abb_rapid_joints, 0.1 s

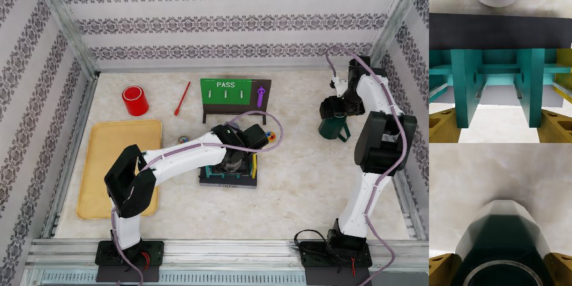R joints -9 119 101 -60 -4 -16, 444 -370 96, 21 2 -98, 12 -99 0, 73. L joints -58 107 86 -60 -12 -54, 236 -1 107, 26 -1 -97, -4 -100 0, 58. Camera -185 17 963, 51 3 -86, 1 -100 -3
T_ROB_R: MoveAbsJ [-9.5,119.4,101.3,-60.0,-3.7,-16.5], vmax, fine, tool0;
T_ROB_R: g_MoveTo 72.7;
T_ROB_L: MoveAbsJ [-57.9,107.0,85.7,-59.6,-11.6,-54.0], vmax, fine, tool0;
T_ROB_L: g_MoveTo 57.8;

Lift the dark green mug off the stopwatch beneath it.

T_ROB_R: MoveAbsJ [-9.1,119.8,101.6,-59.5,-3.6,-16.2], vmax, fine, tool0;
T_ROB_R: g_MoveTo 65.6;
T_ROB_L: MoveAbsJ [-57.6,107.5,85.7,-59.1,-12.2,-54.0], vmax, fine, tool0;
T_ROB_L: g_MoveTo 42.1;
